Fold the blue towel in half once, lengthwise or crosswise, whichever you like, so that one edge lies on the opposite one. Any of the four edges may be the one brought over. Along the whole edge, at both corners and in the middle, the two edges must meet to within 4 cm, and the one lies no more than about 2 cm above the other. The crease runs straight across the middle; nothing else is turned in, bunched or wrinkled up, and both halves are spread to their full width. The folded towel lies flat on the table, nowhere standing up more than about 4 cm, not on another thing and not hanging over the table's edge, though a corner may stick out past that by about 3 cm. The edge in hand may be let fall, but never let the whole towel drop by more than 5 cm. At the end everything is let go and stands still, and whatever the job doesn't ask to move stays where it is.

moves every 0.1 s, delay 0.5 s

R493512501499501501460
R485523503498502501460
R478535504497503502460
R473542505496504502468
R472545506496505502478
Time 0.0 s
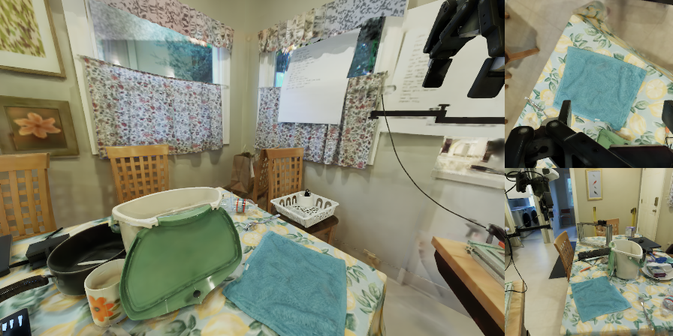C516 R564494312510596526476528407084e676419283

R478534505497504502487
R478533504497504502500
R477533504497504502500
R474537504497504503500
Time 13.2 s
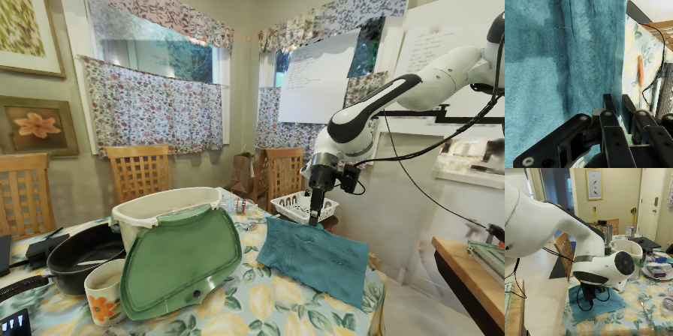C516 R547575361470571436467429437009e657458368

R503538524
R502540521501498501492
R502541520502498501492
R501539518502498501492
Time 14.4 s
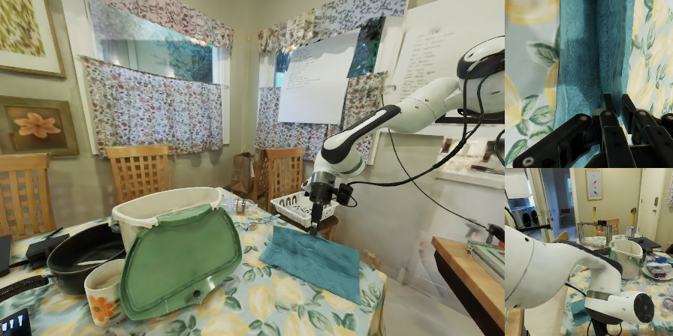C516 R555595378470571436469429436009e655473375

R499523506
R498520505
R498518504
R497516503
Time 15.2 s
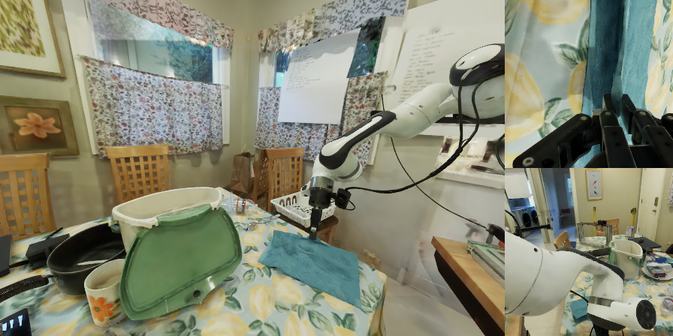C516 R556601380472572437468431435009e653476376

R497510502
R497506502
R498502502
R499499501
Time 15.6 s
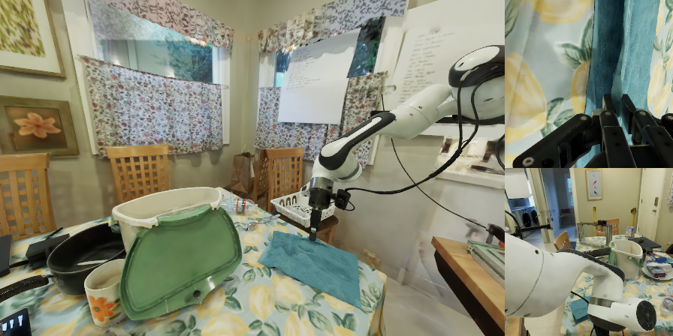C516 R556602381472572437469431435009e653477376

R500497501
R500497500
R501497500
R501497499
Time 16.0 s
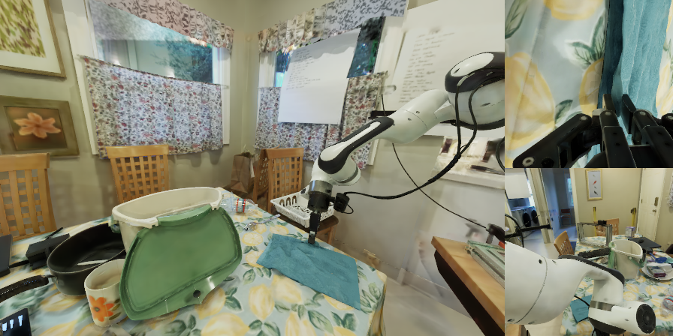C516 R555605381472572437469431435009e653480377

R501497499
R501497499
R501497499
R501497499
R501497499
R502498499
R502499498
R502499497
R502499497
R502500498
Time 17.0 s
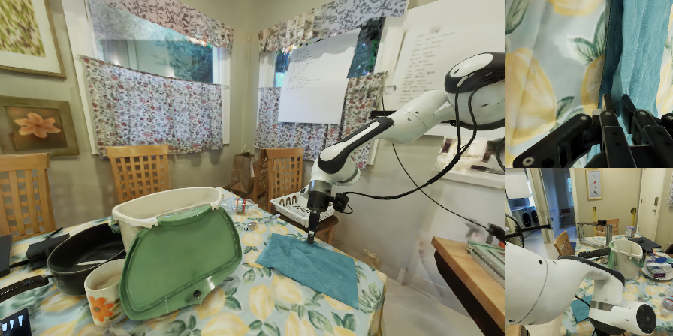C516 R555605381471573438469431434009e653480377

hold
hold
hold
hold
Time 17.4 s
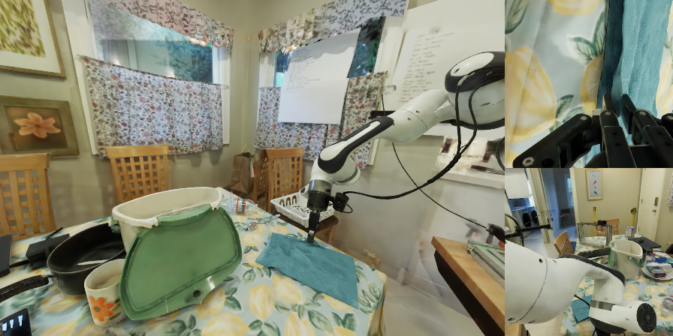C516 R555605381472573438470431434009e653479376

R501499501500500500528
R502498501500500500528
R502496502500500500540
R503493502500500500531
R506481505502500499540
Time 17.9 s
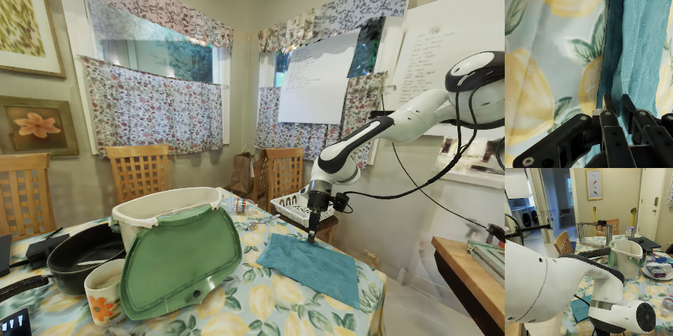C516 R555605381472573437470431434009e653479376

R510470508504500498540
R514450510509500494538
R517434510514500491530
R519423507518500488521
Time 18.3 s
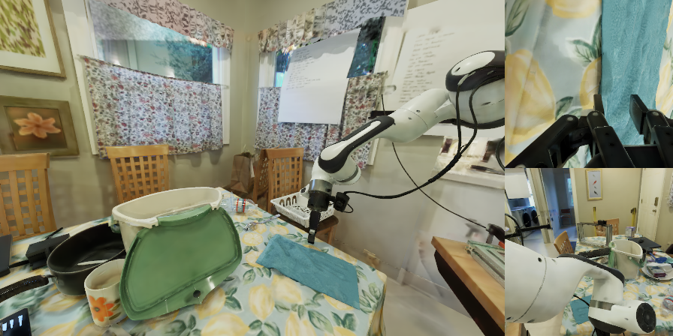C516 R556604382472573438469432434037e653477376

R521418504521500486512
R522418500523500485500
R522419498524500485500
R519430496522501487500
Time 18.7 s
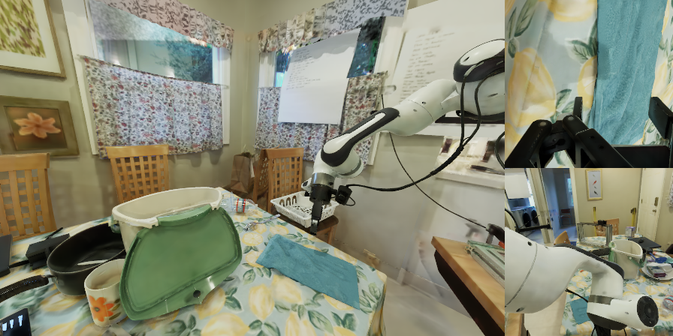C516 R558594385474578443468437430073e655467372

R517440496519501489500
R513462497513501492500
R509479499508501496500
R505491500503501498500
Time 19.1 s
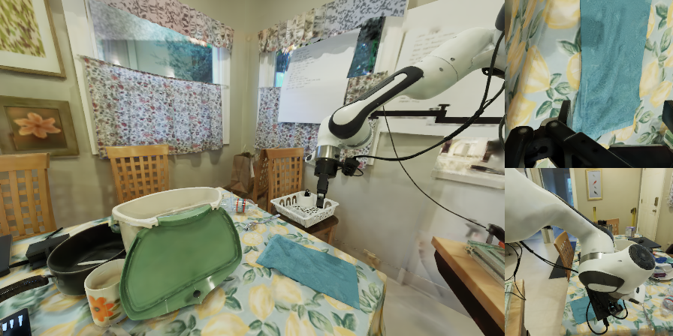C516 R562571387485590459462456418085e653445358

R500497500
R496498501
R494497502
R492497501
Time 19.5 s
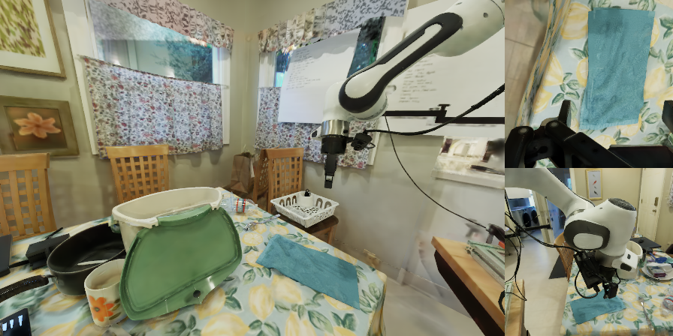C516 R566556386495597475458475413085e650429342

R492497501
R492498501
R494498501
R496499502
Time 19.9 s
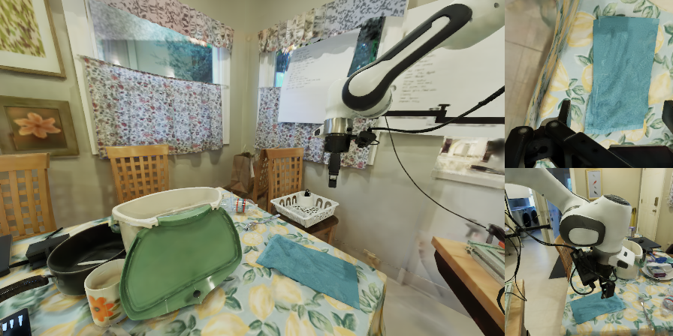C516 R568556386496597475458476413085e649427339

R497500502
R498501501
hold
hold
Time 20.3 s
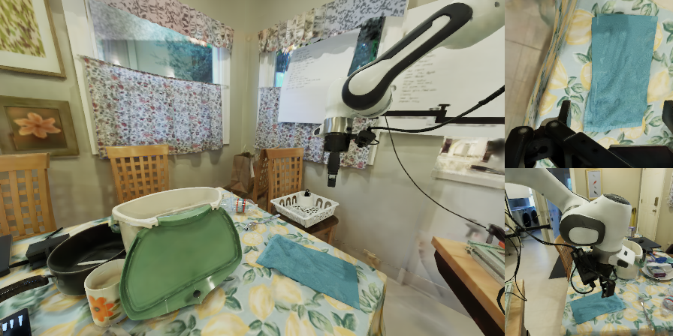C516 R567556386495597476458476413085e650427339

hold
hold
hold
hold
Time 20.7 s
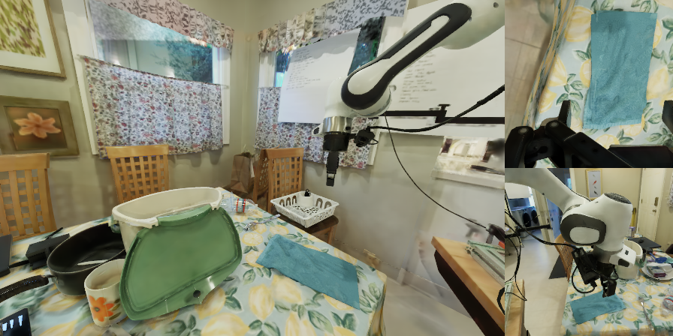C516 R566555386494597475458475413085e650428340

hold
hold
hold
hold
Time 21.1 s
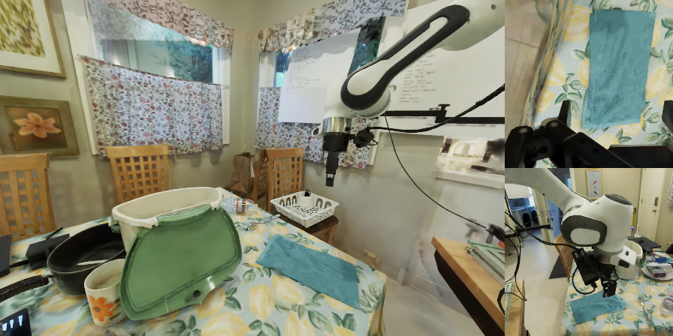C516 R566556386494597475458474413085e650428340

hold
hold
hold
hold
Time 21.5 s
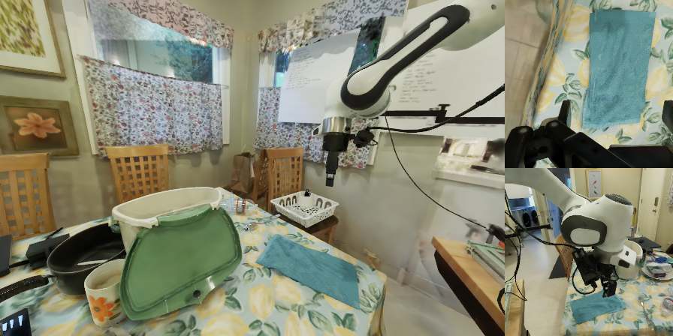C516 R566556386494597475458474413085e650428340

hold
hold
hold
hold
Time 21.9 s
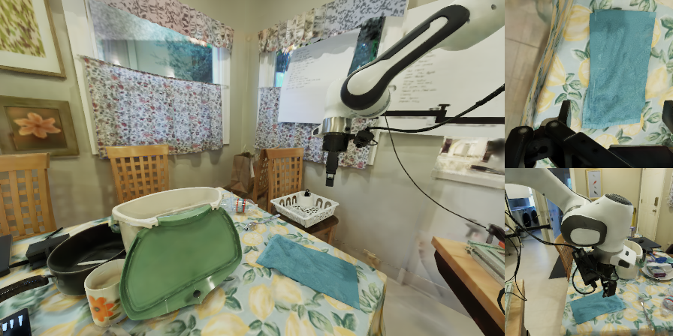C516 R566556386494597475458474413085e650428340

done
